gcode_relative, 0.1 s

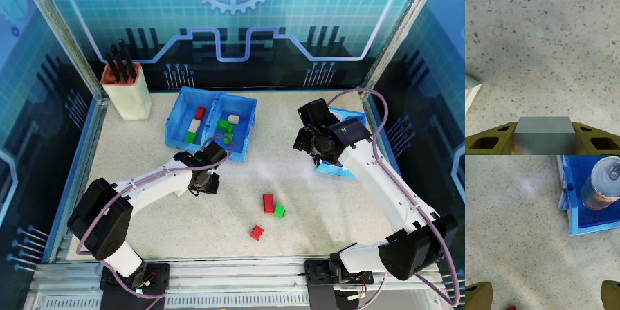R 313 -232 233, 48 -17 -86, -40 -92 -4, 72. L 268 96 73, 26 -6 -96, -24 -97 -1, 31. Camera -118 22 918, 51 -2 -86, -2 -100 1

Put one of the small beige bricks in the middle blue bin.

T1 G91 G1 X-5.5 Y-12.1 Z2.3 A-0.1 B0.0 C-0.6 S72.3
T2 G91 G1 X6.2 Y-2.8 Z3.3 A-0.1 B-0.4 C-0.1 S0.0
